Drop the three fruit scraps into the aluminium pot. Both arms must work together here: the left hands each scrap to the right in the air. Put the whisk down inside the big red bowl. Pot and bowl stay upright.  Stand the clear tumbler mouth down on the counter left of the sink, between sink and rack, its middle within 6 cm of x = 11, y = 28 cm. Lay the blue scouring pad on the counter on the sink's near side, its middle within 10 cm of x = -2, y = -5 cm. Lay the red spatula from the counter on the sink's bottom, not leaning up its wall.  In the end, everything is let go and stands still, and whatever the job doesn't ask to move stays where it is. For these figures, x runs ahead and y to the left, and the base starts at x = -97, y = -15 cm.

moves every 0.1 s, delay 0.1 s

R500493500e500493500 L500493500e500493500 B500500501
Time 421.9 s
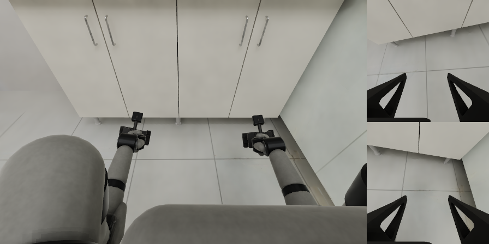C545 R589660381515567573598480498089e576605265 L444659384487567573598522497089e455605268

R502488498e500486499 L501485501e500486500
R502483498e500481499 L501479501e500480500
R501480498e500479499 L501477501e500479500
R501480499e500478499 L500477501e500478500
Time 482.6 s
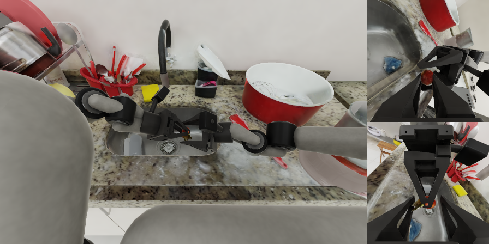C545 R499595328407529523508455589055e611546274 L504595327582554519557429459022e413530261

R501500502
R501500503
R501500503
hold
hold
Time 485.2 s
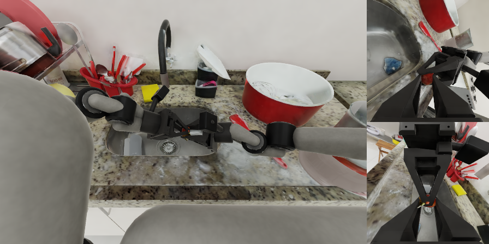C545 R500596328408529525509454589025e611546274 L504594327582554520557429459026e413530261

L500500500500500500517
hold
hold
hold
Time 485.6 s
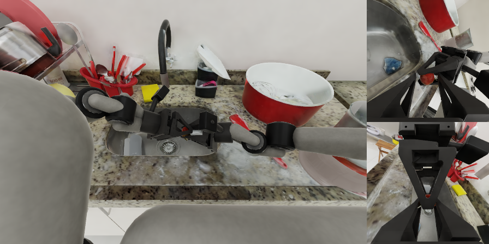C545 R500596328407529525509454589025e611546274 L504594327582554520557429459047e413529261

hold
L497497499
L494496499
R504498499499500499500 L479488494500500502500
R509496500498500498500 L464480490500500503500
R533489499495502490500 L448486488499498514500
R556482498492503483500 L440498486498496523500
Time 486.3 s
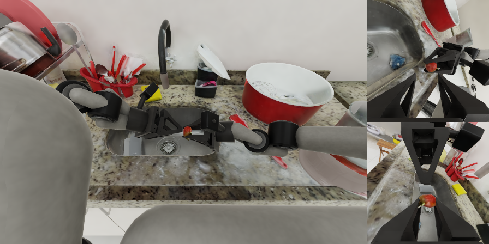C545 R502595328408532524508456589025e612542272 L494591325579558520561432460047e413522254

R569479501491505479500 L436505484498495529500
R570481502491506479500 L435507485498495531500
R567479499491505480500 L434507484498495532500
R567478499491505481500 L435507483498496531500
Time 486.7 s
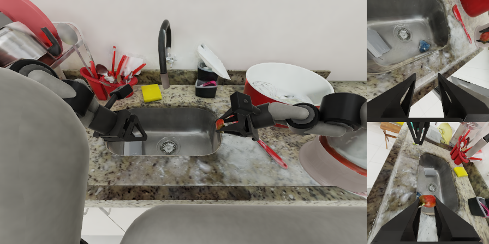C545 R527588327422559521501467594025e616521255 L468593319548585522585460467047e415511244

R567477499491505481500 L437509485497495528500
R566476499491505481500 L440512488496494524500
R566477499491506481500 L445519493494492517500
R567477500491506481500 L446524496493490512500
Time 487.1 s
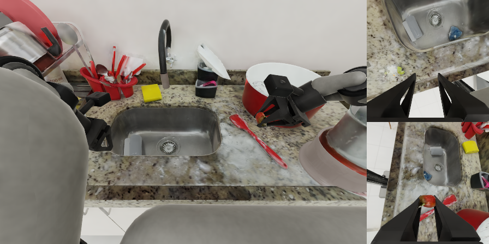C545 R553580325442580514498481598025e614509240 L443597315512597521596493474047e416509240

R566477499491506481500 L453527500493490507500
R566478499492506481500 L461528504494491502500
R564482499493508484500 L472521503495494501500
R563486499493511486500 L484515500496497500500
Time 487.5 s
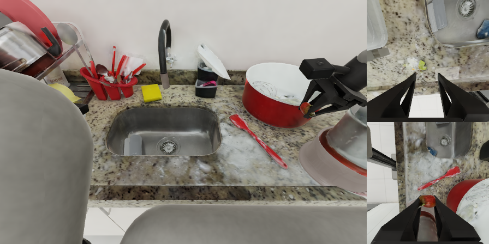C545 R579572324466594506501494600025e613505234 L423607315500599513599502489047e414513245

R562491499494515489500 L497506501
R560494499495517491500 L500502500
R558500498496520493500
R557503499498522495500
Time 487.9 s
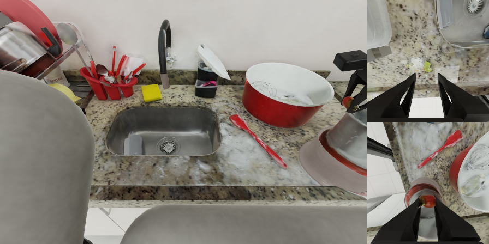C545 R604569324482598504521500598025e612504232 L421610316499599511600502491047e414515247

R554506498498522497500
R553505499499522496500
R538503500500516497500
R525502501500511498500
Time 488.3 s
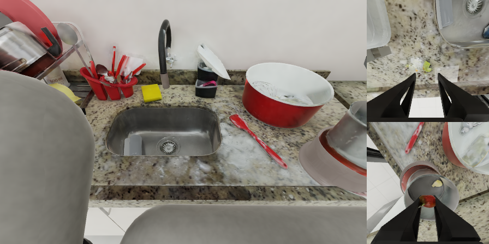C545 R624571323488599506548501588025e613505233 L421610316500599511600501490047e414515247

R511500501500505499500
R504500501
R502499501
R502499501
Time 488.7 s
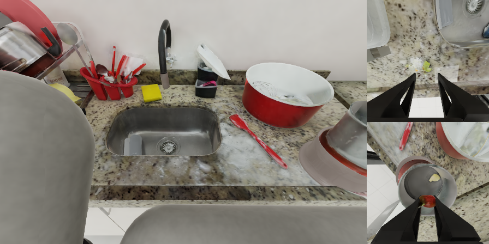C545 R628571324490599506554501584025e613505234 L421610315500599511600501490047e414515247

R502499500
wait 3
R501499500500501500535 L500505500500499500496
R501499500500501500535 L500510499
R501499500500500500522 L500519498
L499525499
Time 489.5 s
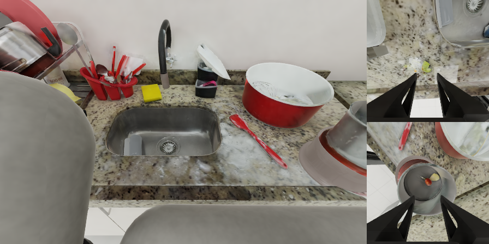C545 R629571324490599506554500584057e613505234 L421612315501599510600500490043e413516248

L500523499
L500517500
L499510502
L498506501
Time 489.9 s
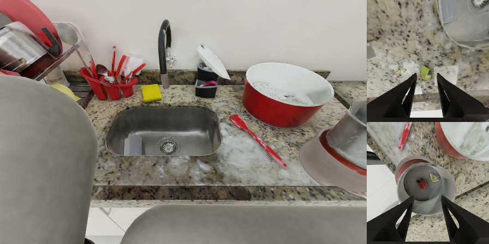C545 R629571324490599506554500584059e613505234 L422620315501599510600500490043e412519250

L498503501
L498501502
L498501501
L498501501
L498501501
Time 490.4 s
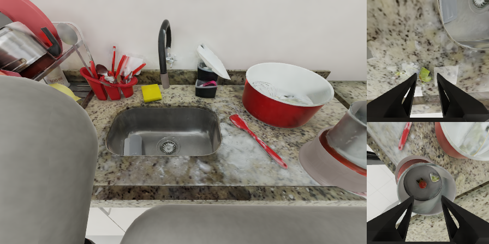C545 R629571324490599506554500584059e613505234 L422621315501599510600500490043e412520250

hold
hold
hold
L500499500500499499495
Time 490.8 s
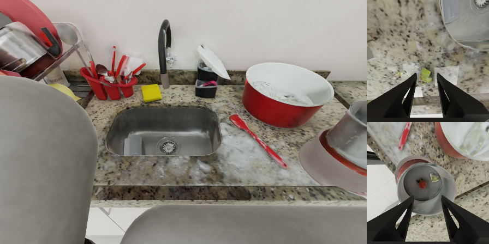C545 R629571324490599506554500584059e613505234 L421622315500599510600501491043e412520250

L500499500500500499495
L500499500500500500492
L501499500500500499492
L501499500500500499492
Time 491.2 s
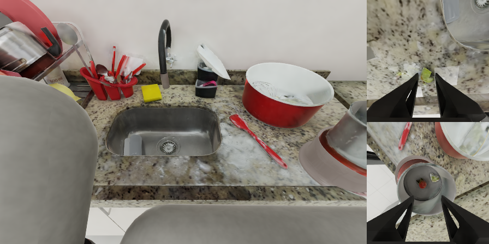C545 R629571324490599506554500584059e613505234 L421622315500599510600501491034e412520250

L501499500500500500492
L501499500500500500492
L500499500500500500492
L500499500500500500495
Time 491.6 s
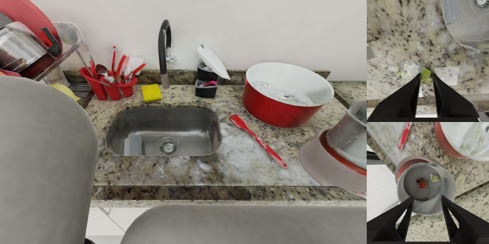C545 R629571324490599506554500584059e613505234 L421622315500599510600501491027e412520250

L500499500500500500495
L500499500500500500506
hold
hold
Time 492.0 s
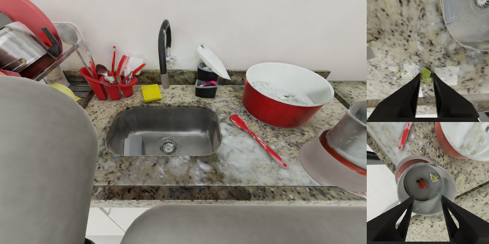C545 R629571324490599506554500584059e613505234 L421622315500599510600501491027e412520250

hold
R486498500501495501500 L502489500
R472497500501489502500 L503479500
R449495500501480504500 L506464501500500499500
R436493499501474505500 L507454501501500499500
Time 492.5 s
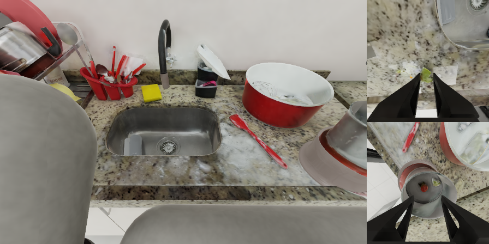C545 R622570324488599506544499590059e613505233 L423617315502600510600499491027e413518249

R429495498502474507500 L521457506503502495500
R430498498504478509500 L534468506504504490500
R431505498506482512500 L552481507505505484500
R430509500508485515500 L562488508505506480500
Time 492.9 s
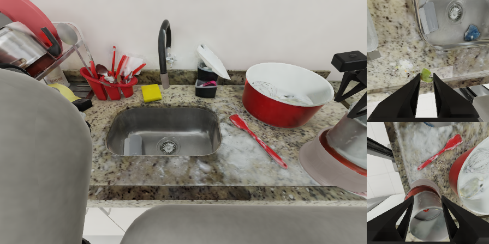C545 R595569324477597506512497599059e612504232 L433603317513598514599489488027e414512245

R431515499509490519500 L567491510506507478500
R431518499510493522500 L569492511506507478500
R432521498510495523500 L571492510506507478500
R432521498510495523500 L570491510506507478500
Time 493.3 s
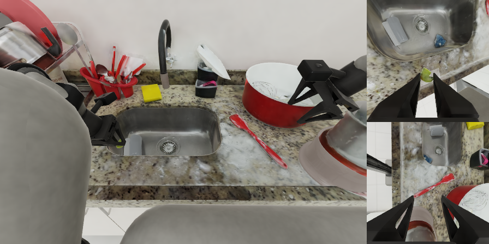C545 R568575326451586516501482598059e613506234 L459599321542589520590463478027e414514247

R430521498509495524500 L570492508505507477500
R430521498509495524500 L570493507505507477500
R430522496509494524500 L568493506505507478500
R430522495509494523500 L565493505505507480500
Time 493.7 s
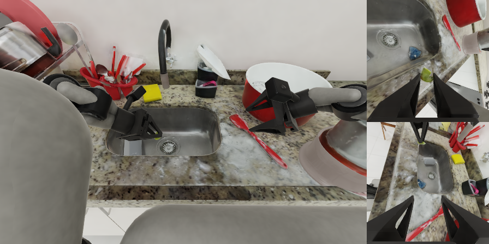C545 R541582327425561524503466594059e616514245 L486596326568570522572440466027e413521254

R432522496509495523500 L548495503503506485500
R434522497509495522500 L533496501502504490500
R442519499505496515500 L515497501501502495500e503502507
R449515502501497508500 L505499500e503496503
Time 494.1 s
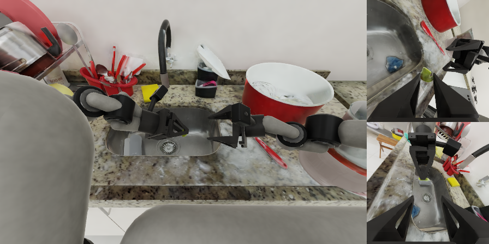C545 R515591327409533525508455589059e616532264 L503595327581555520558429460027e413529261

R463508507 L500497503
R472507507 L501495504
R483505504e495517509 L501498502
R491503503e498511504 L501498502
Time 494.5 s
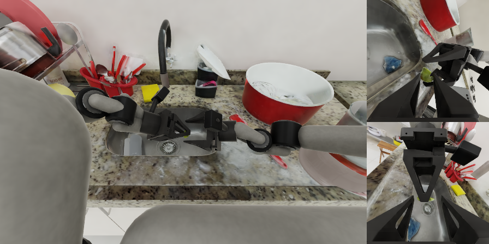C545 R501595329407528524509454588059e612544274 L504595326582555519557429460027e413529262

R496503499 L500498502
R497501497 L500499501
R498501498
R499501498
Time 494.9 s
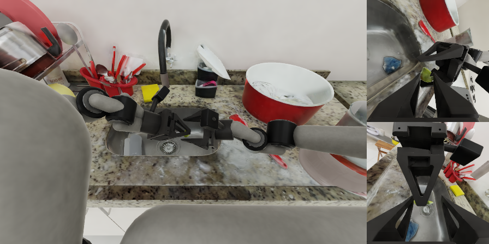C545 R500595330407528525510453588059e611546274 L504595327582554519557428459027e413529262

R499501498
R499501498
R499501498
R499500498
hold
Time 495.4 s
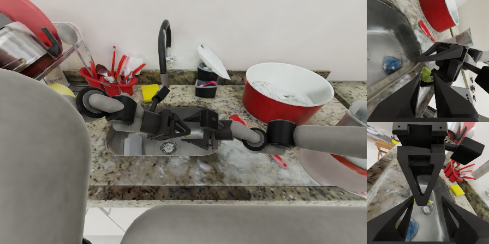C545 R500595330407528525510454588059e611546274 L504595327582554519557429459027e413529262

hold
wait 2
R499501497500500500495
R499502496500500500495
R500501497500500500492
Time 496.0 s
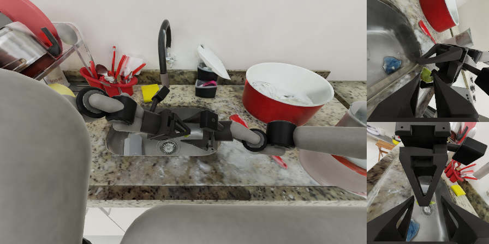C545 R500596329407529524509454588056e611546274 L504595327582554519557429459027e413529262

R501500500500501500495
hold
R501499501
R501498502
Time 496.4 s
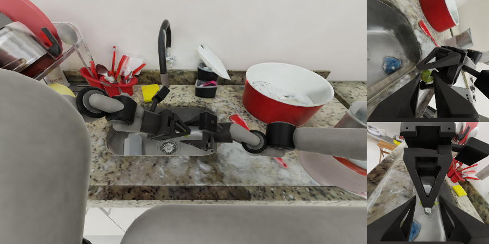C545 R499596328407529524508454589049e611547274 L504595327582554519557429459027e413529262

R501499502
R501499502
hold
hold
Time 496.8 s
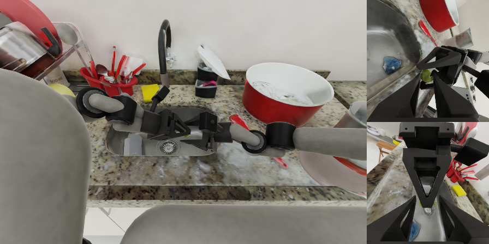C545 R499596328407528524509454588049e611547274 L504595327582554519557429459027e413529262

R501499501500500500495
R501499501500500500495
R501500501500500500492
R500499500500500500492
R499499500500500500492
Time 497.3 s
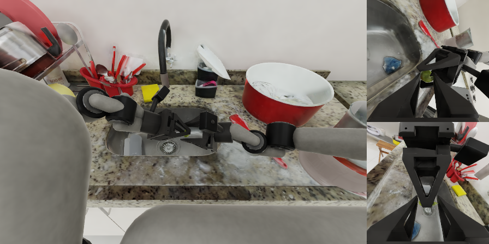C545 R500596328407528524509454588040e611547274 L504595327582554519557429459027e413529262

R500499500500500500492
R500500500500500500492
R500500500500500500492
R499499499500500500495
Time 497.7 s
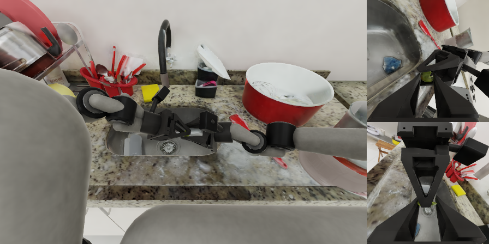C545 R500596329407528525510454588033e611547274 L504595327582554519557428459027e413529262

R499499499500500500495
R500500500500500500506
hold
hold
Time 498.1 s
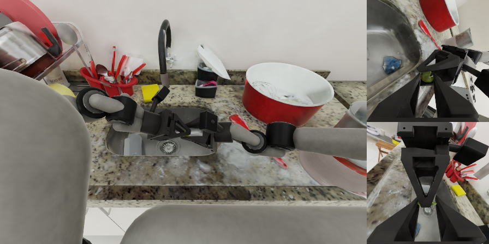C545 R500596329407528525510454588033e611547274 L504595327582554519557428459027e413529262

hold
L500499501500500500534
L500499500500500500534
L500500499500500500522
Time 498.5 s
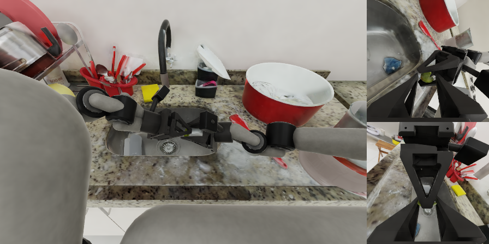C545 R500596329407528525510454588033e611547274 L504594327582554519557429459047e413529262

hold
hold
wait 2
L496497498
L493495497
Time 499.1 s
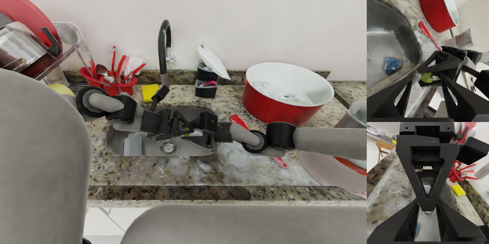C545 R500596329407528525510454588033e611546274 L504594327582554520557429459059e413528261

R504498500500500499500 L481488495501501502500
R508497499499500497500 L473483493502503503500
R532489499495502490500 L479493500507509509500
R554481498491503484500 L492506507511514514500
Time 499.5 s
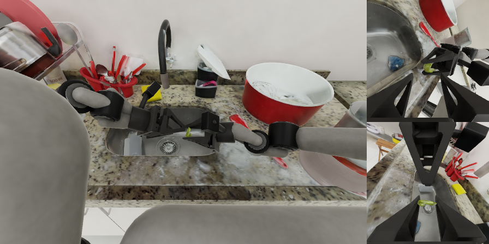C545 R502596328408532524508456589033e612543271 L496591326580556519558432454059e413524257

R568476502492505480500 L505513508512518515500
R568478502492505480500 L507515509512519516500
R565477499491504481500 L507514511512519516500
R565476500491505481500 L507514511513519516500
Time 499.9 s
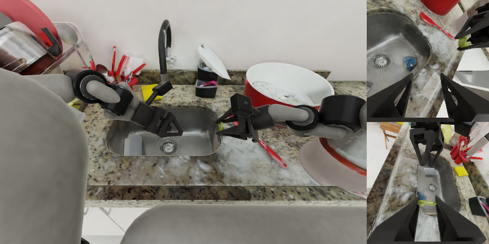C545 R528589326422558521501467595032e616521255 L496597330569571512556457430059e414527263

R565474500492505481500 L507514511513519516500
R564473499492504481500 L507514511512519517500e512506523
R564474499492505481500 L506514511512518516500e512504521
R565474501492505481500 L506512511512517515500
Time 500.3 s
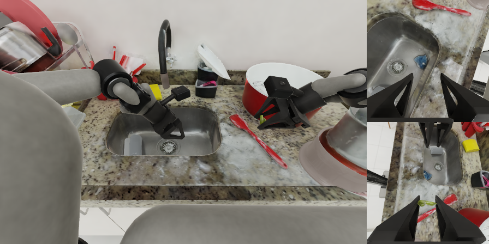C545 R554581325442580515499481598032e615509240 L498603334553584510542485410059e418531272

R565476500492505482500 L505508508508512511500
R564477500492505482500 L504506504505508507500
R563481499493508484500 L501503502502503504500
R561483500494510486500 L499501500
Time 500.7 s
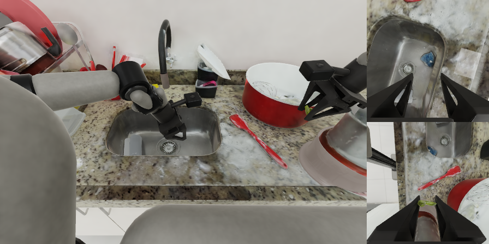C545 R580573324466594506502494600032e613505234 L500607337543589513528501404059e421533277

R560489499494514489500
R559492500496516491500
R556498499497519494500
R556501499498522495500
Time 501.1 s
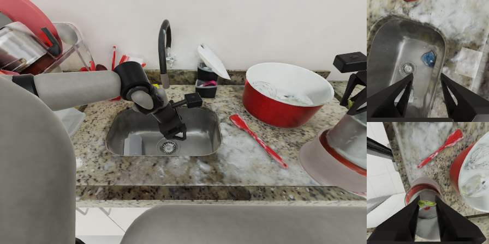C545 R604569324481598505522500598032e612504232 L500607338542590513527501404059e421533277

R553504499498522496500
R550504500499521497500
R536502501500515497500
R523501501501510498500
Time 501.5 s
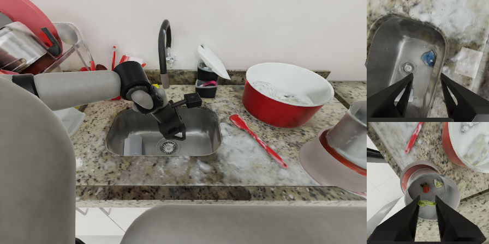C545 R625571323488599506550501587032e613505233 L499607338542590513528501404059e421533277

R508498503501504499500
R504497503
R500498503
R500498502
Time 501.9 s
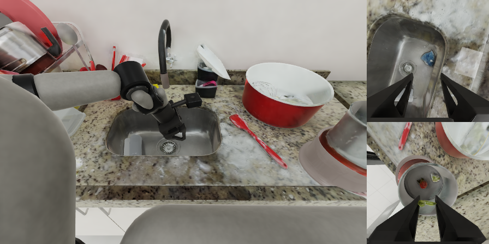C545 R629572323490599507555500584032e613505233 L499607338542590513528501404059e421533277

R500498501
R500498501
R500498501
R500498501
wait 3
R500499500500500500528
R500499500500499500528
R500499500500500500516
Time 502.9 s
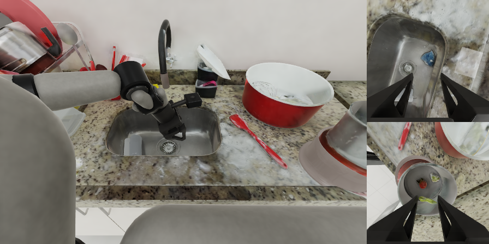C545 R629571323490599507555500584050e613505234 L499607338542590513528501404059e421533277

hold
hold
hold
hold
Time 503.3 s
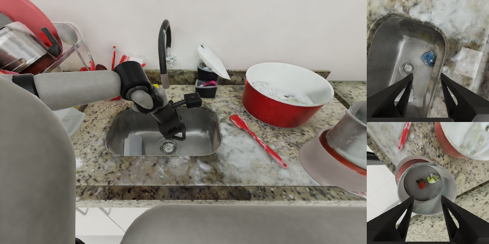C545 R629571323490599507555500584059e613505234 L499607338542590513528501404059e421533277

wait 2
R500493500
R500486500
R500485500
R502487500
R502493499
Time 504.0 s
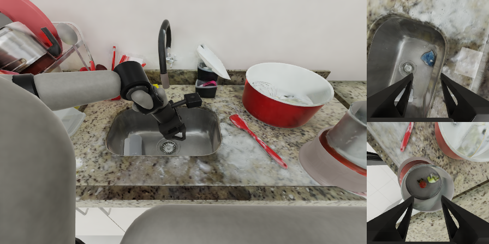C545 R628567324490599507555500584059e613504233 L499607338542590513528501404059e421533277

R502497499
R502499499
R502499499
R502499499
R502499499
hold
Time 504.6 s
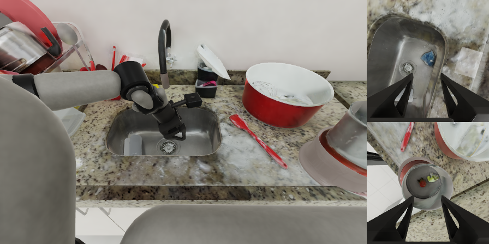C545 R629566324490599507555500584059e613504233 L499607338542590513528501404059e421533278

hold
hold
L505512502497504498460
L510525504494508497460
L519545505491512494460
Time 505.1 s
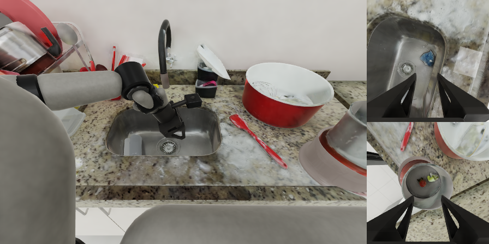C545 R629566323490599507555500584059e613504233 L500609339543590509525498403035e423535279

L526558502487516492476
L527562496484514492495
L528557493483511491500
L527552488482508490500
